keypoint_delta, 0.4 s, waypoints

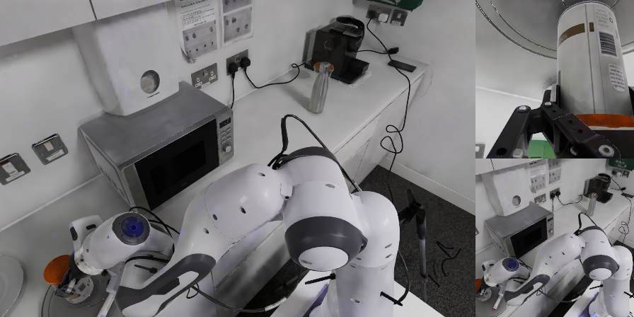R -446 739 335, -70 71 5, -8 0 -100, 72. Camera 856, 0 70 72, 100 1 0

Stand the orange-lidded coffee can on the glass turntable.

R507509499494497460501498540
